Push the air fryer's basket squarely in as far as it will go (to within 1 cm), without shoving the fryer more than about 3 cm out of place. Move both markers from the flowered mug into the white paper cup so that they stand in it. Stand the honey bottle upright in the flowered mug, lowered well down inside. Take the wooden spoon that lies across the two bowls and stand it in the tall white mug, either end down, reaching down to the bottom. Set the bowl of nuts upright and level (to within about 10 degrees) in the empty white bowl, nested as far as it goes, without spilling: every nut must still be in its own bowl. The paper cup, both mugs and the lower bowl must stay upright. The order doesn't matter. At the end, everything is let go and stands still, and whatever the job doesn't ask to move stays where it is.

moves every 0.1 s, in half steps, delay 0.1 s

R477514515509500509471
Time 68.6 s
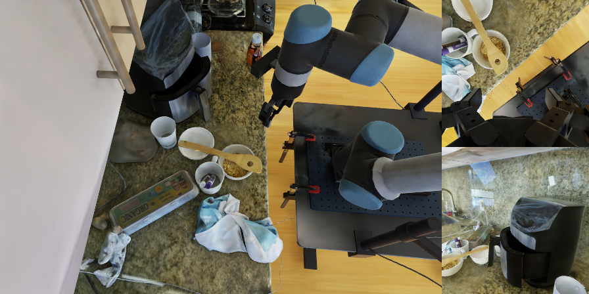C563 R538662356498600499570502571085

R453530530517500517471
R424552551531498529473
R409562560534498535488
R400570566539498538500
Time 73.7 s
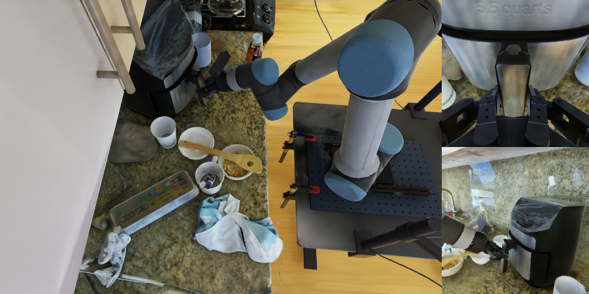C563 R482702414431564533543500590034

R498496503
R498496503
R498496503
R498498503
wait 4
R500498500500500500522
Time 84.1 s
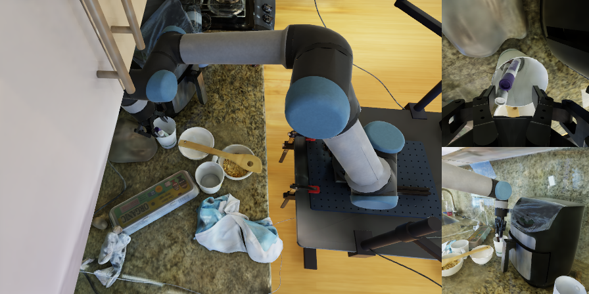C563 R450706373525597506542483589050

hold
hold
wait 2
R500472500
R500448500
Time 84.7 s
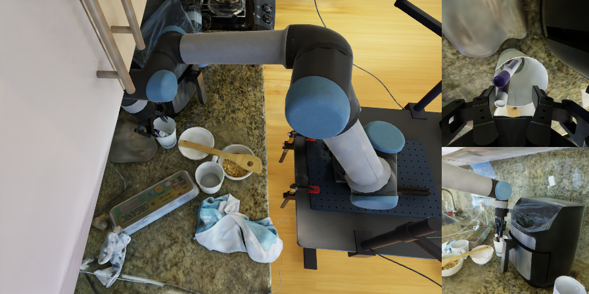C563 R450705373525597506542483589050

R535446486493494503494
R568464470488490506494
R600492457483484510495
R605508457482482512500
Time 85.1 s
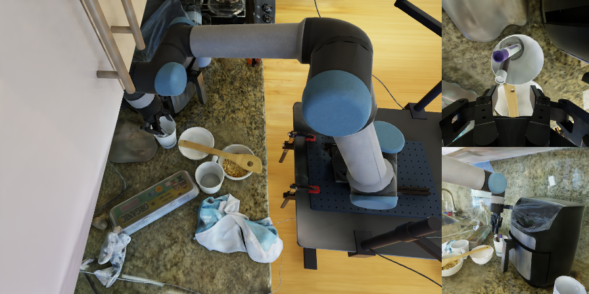C563 R460698369522598502537490592044

R592520465483484510500
R572522473487486508500
R536514484494494505500
R516506492
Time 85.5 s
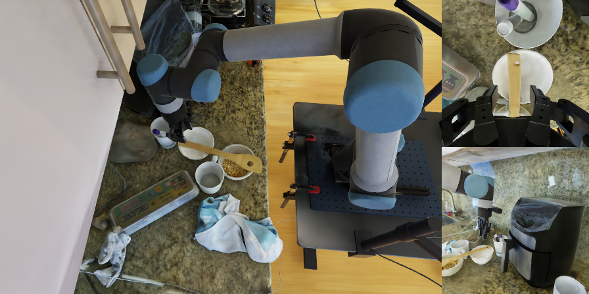C563 R474702364517598495530499595044

hold
hold
hold
R504524501
R509550501
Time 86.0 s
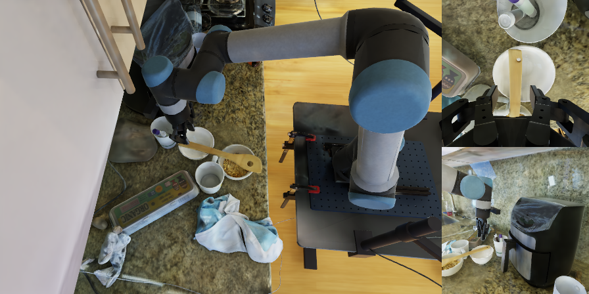C563 R475702363516599495529500596044

R513578499
R514588498
R514578498
R512562497
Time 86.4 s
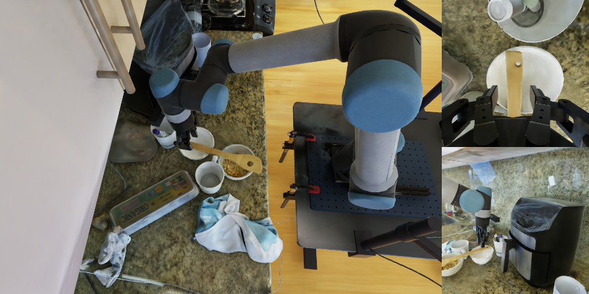C563 R477715363516599495530500596044

R507532497500500497460
R504516498500500497460
R501504498500500497460
R500504500500500500473
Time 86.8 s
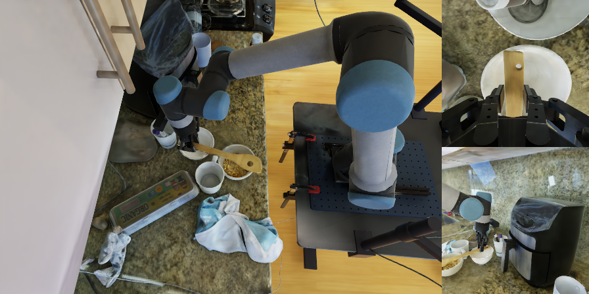C563 R478719363516599495530500596025

R500504500500500500477
R500504500500500500477
R501502498498500499477
hold
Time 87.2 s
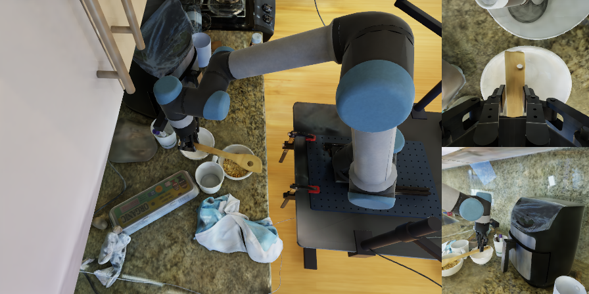C563 R478720363516599495530500596023

hold
hold
hold
R499474502
R499448502
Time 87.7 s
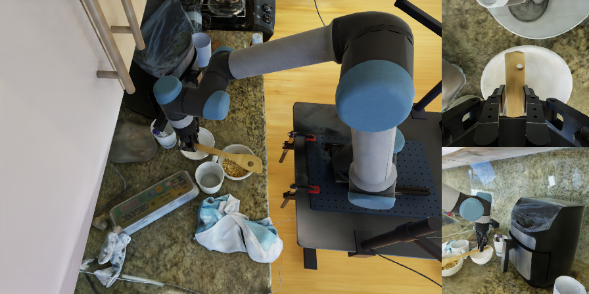C563 R478719363517598494530500595023

R516418509
R533408516
R561416542509508514490
R578432559518516526490
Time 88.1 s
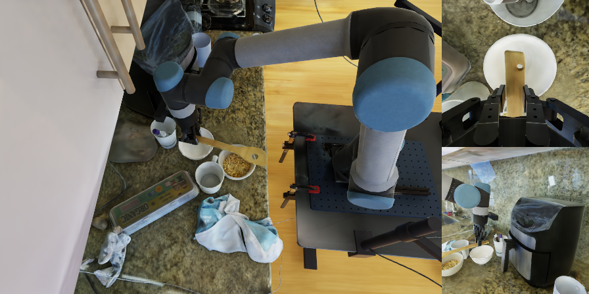C563 R483705366515599495530500595023

R568432586524520532490
R545420602522518528490
R521412614520516527490
R514414614518514526490
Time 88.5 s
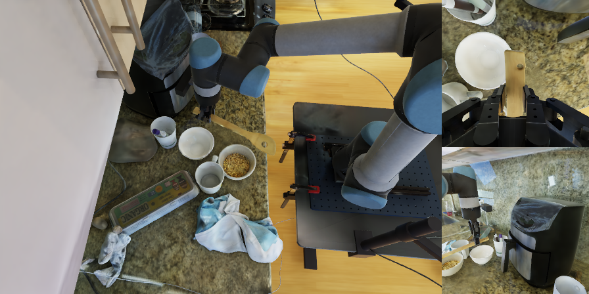C563 R492694380499600507541494591023

R502412613517514525490
R500412613517514525490
R493412616517516525490
R491414619518516526490
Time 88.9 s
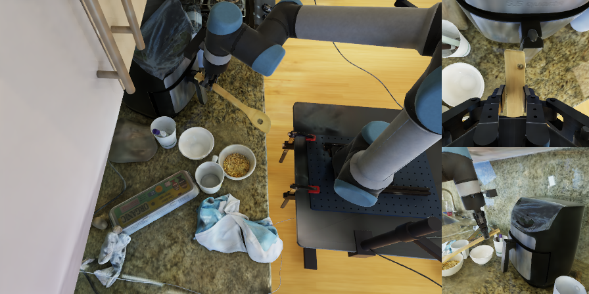C563 R492678401485597518550492586023

R484420622518516526490
R483424623520516527490
R479430625521516530490
R476436628521518530490
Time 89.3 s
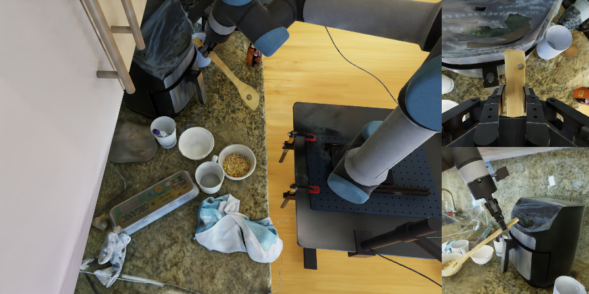C563 R489663426470589534561491578023

R475442630521518530490
R472446631521518530490
R471450632522518531490
R468454633522518531490
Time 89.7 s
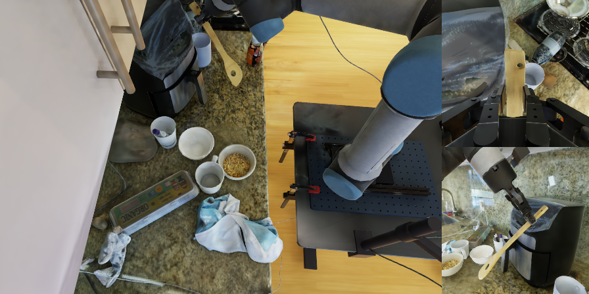C563 R484655447460579547570493571023

R467458634522520531490
R466460633521520532490
R466464633521520532490
R466466633521520532490
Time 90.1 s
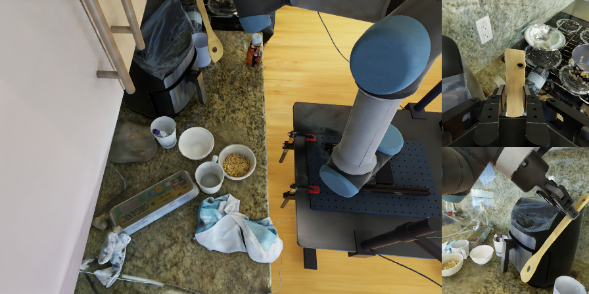C563 R478647471453562562579499561023

R471474615520516527490
R476478594516514522490
R488488551509508511490
R495494521503504507490
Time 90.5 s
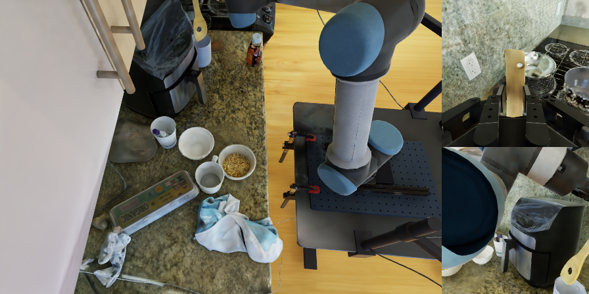C563 R473643491450547573584505554023

hold
hold
hold
hold
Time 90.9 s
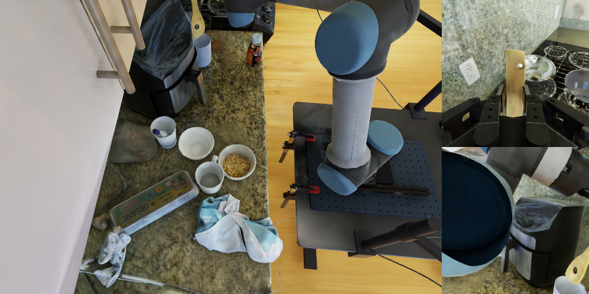C563 R473642492450545574585507553023

R503524500
R503548500
R503578500
R502590501
R502600501
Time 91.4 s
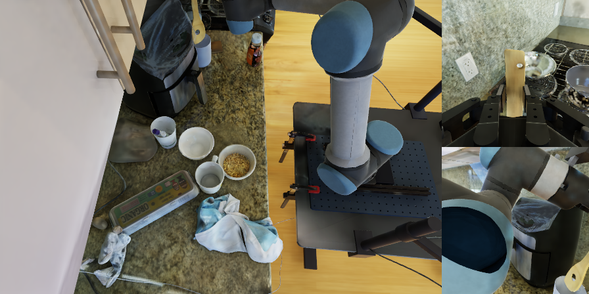C563 R473651492450545574585507553023

R503600500
R501592498
R501584498
R500564500
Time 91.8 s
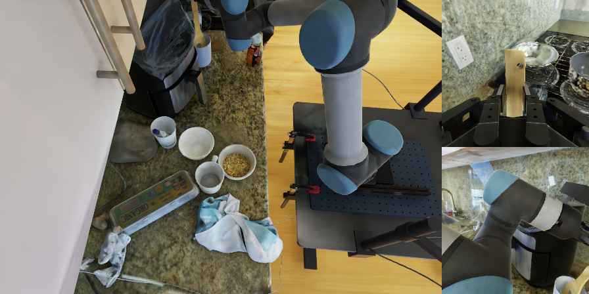C563 R473669492450545574585507553023

R501550498
R501526498
R501514498
R500506500500500497529
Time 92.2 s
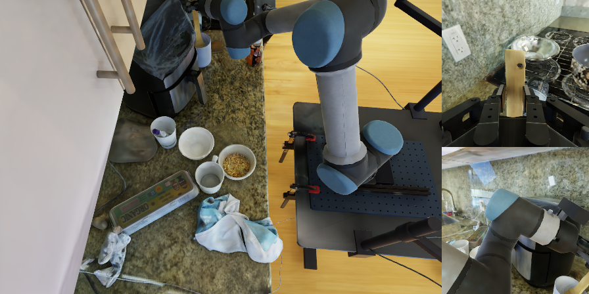C563 R473675492450545574585507553023

R500504500500500497529
R500504500500500500529
R498500499500500500520
R500500500500500500508
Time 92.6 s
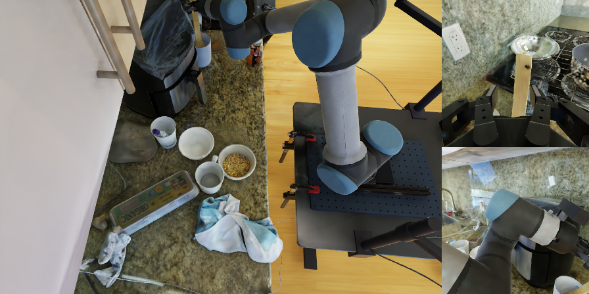C563 R474675492450545574585506553048

hold
hold
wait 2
R512486479
R526474460
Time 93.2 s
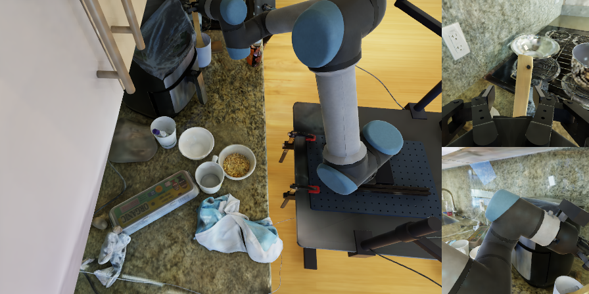C563 R474675492451546574585506553052

R558474443494506498518
R579484441486512495518
R606510453474522491517
R618530467465528490505
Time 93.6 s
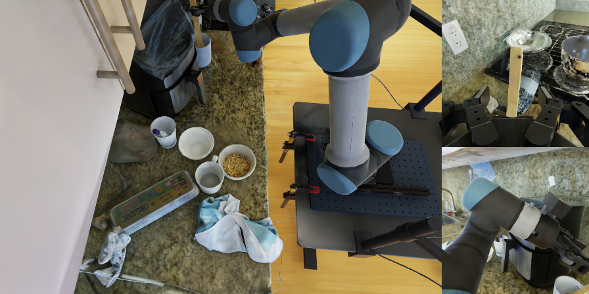C563 R487673481457553573588507547070

R625542474459534488500
R625538470458536487500
R623534466457538484500
R623532463456538483500
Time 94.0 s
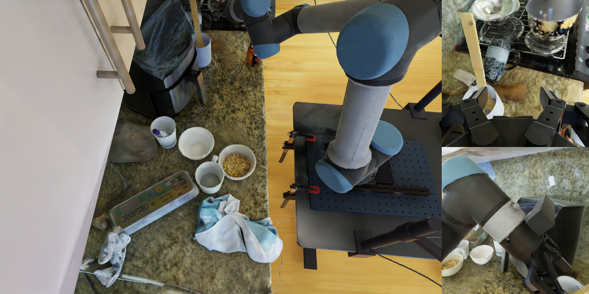C563 R509680476478574563597509524070

R620532463455538484500
R619532465456536486500
R600526471464530489500
R581520477473524490500
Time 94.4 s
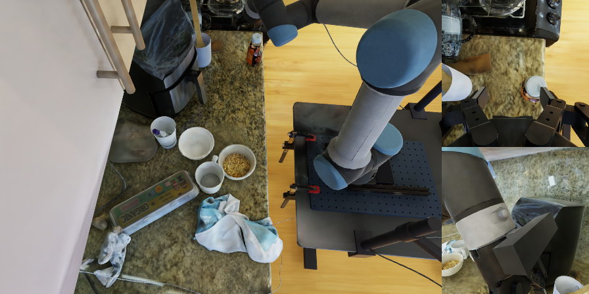C563 R528686470496589546600503502070

R543508489486514495500
R518500498494506498500
R500494503
R500496503
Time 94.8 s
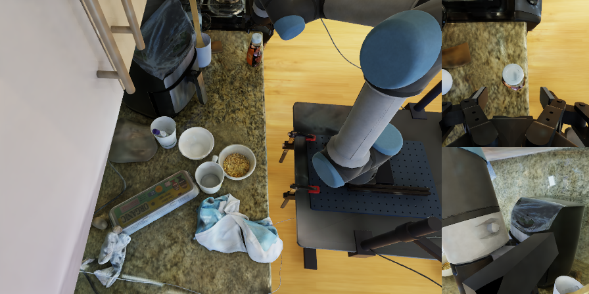C563 R536688468502593537600500494070

hold
hold
R499514519502502501492
R499534536502502501492
R500558542500500500492
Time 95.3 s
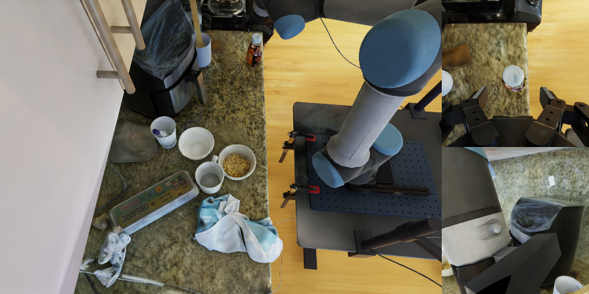C563 R535690471502593538600500493062

R500568534
R499564522
R501554513
R502532504500500500460
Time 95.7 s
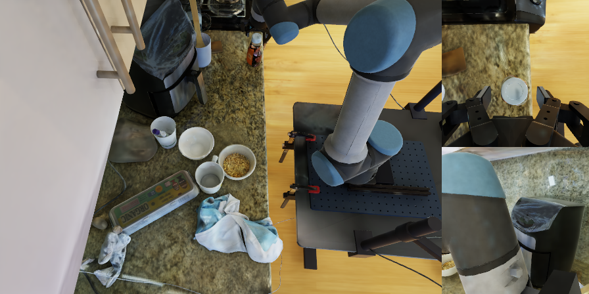C563 R535700476502593538600500494062

R503518500500500500460
R502506497498500499460
R502506497498500499460
R502504497498500499463
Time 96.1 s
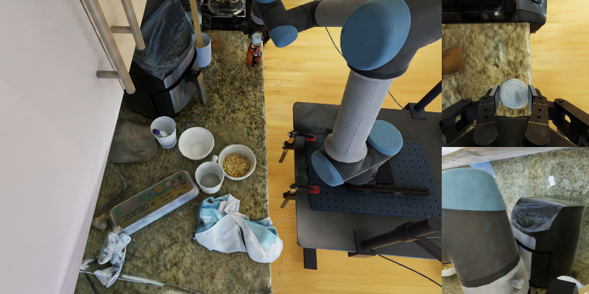C563 R535701476502592538600500494037

R501504498500500500463
R501502498498500499463
R501502498
R501504498
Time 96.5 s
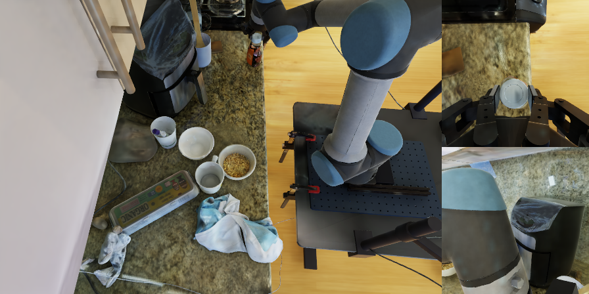C563 R535701476502592538600500494037

hold
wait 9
R499474494
R497446490
R485430452
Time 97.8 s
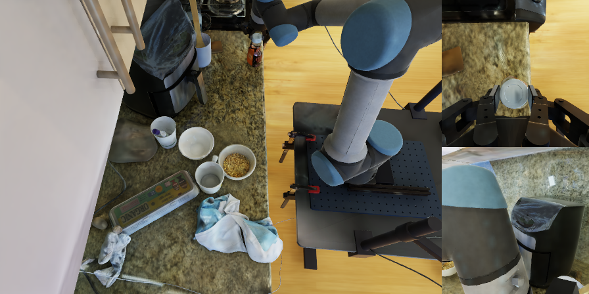C563 R536698476503593537600500494037

R472436416
R461450380
R458460371
R458466364
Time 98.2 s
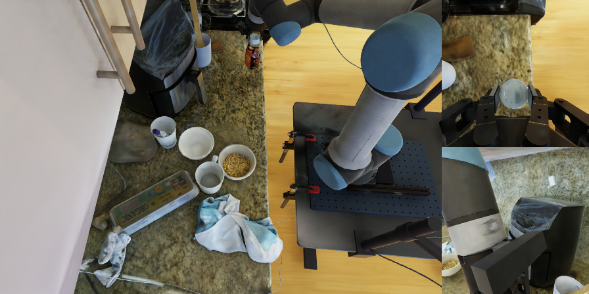C563 R530689457503593537600499494037

R456466362
R458464364
R457462365
R458458366
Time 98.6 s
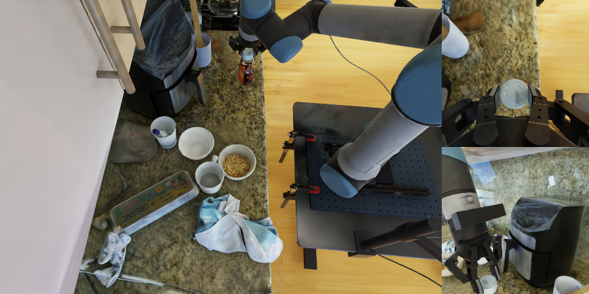C563 R523685435503593537600499494037

R458458366
R457452368
R457450368
R456452367
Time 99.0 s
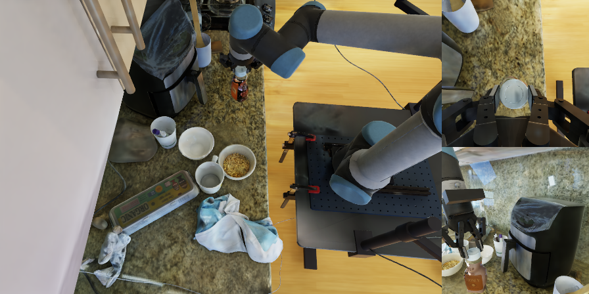C563 R515677408503593537600499494037

R457460365
R455468364
R455476364
R455484364
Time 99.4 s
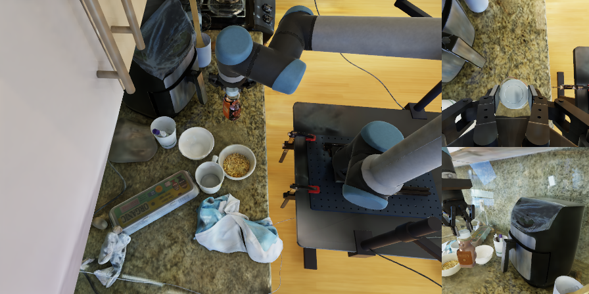C563 R507672383503593537600499494037

R455490364
R454496363
R454500363
R455504361
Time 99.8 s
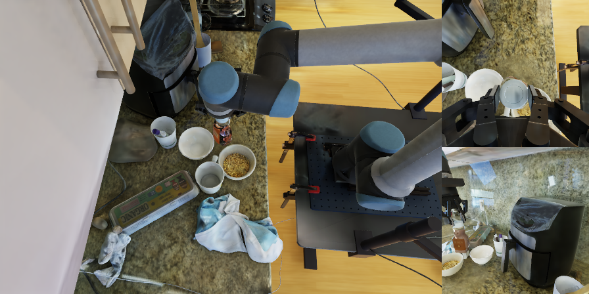C563 R500672361503593537600499494037

R456506362
R461508383
R467506405
R482502450
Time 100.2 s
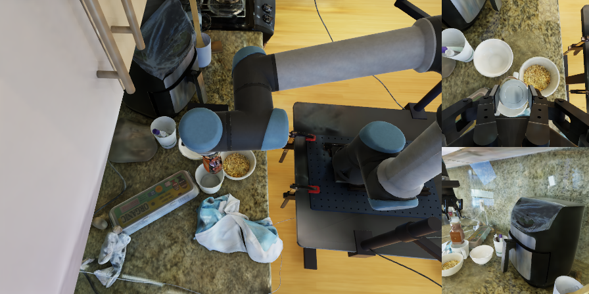C563 R493674338503593538600499494037

R492498477
R498496499
R497494498
R497494498
R498496499
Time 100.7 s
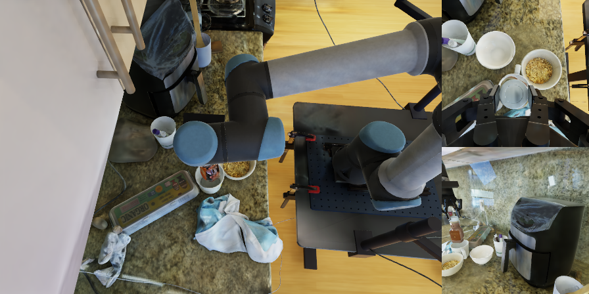C563 R492675334503593538600499494037

hold
hold
R500520500
R500540500
R500560500
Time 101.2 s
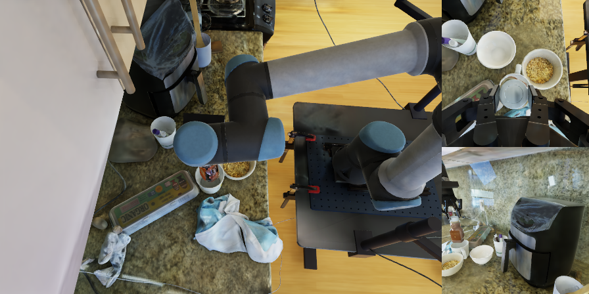C563 R492676333502593538600500494037

R502566501
R502572501
R502574501
R502568501
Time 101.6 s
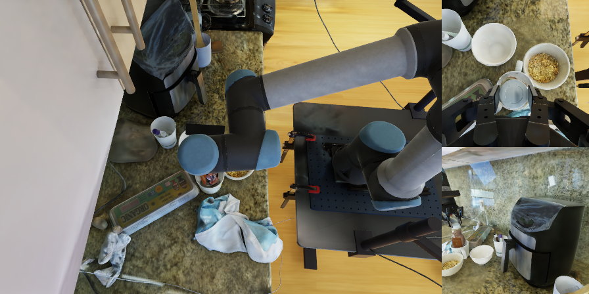C563 R491689333502593538600500494037

R502562501
R502548501
R502540501
R503524502
